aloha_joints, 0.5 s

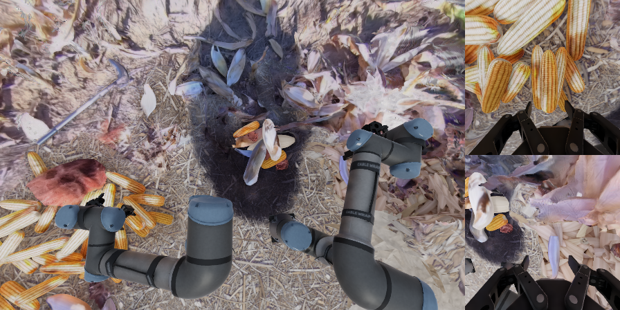R joints -117 -88 -104 -89 93 -28, 317 -504 224, -14 13 -98, 0 -99 -14, 87. L joints -6 -81 -124 -78 100 36, 119 532 131, -19 -20 -96, 73 -68 -1, 75. Camera 214 93 1144, 17 -6 -98, -8 -100 4
[-0.101, -1.417, -2.158, -1.357, 1.743, 0.628, 0.86, -2.051, -1.532, -1.808, -1.559, 1.631, -0.492, 0.99]

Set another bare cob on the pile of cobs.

[-0.092, -1.358, -2.089, -1.484, 1.744, 0.637, 0.86, -2.051, -1.532, -1.808, -1.559, 1.631, -0.492, 1.00]
